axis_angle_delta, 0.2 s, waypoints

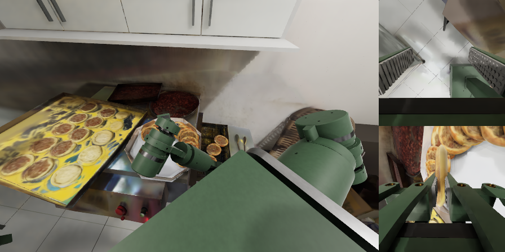R 509 -190 341, 65 -22 -73, -69 24 -68, 10. L 446 430 268, 30 -2 -95, -1 -100 2, 85. Base. Head -36 45. Camera 99 -35 792, 57 -42 -71, -59 -81 0

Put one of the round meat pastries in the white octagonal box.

right position: 0.0 0.0 -1.4; rotation: 0.50 0.30 0.81 0.5; gripper: 0.7
left position: 0.0 0.0 0.0; rotation: -0.88 -0.14 0.45 0.1
head: 0.1 0.0
